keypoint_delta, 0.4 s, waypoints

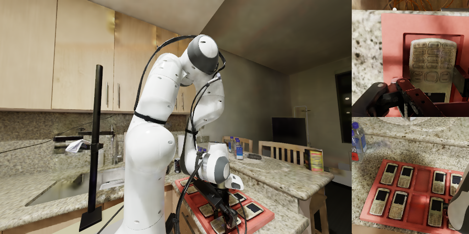R 191 435 447, 2 100 1, -41 0 91, 55. Camera 467, 0 -5 100, 100 1 0

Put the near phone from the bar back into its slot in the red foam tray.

R500475500512501472487501528
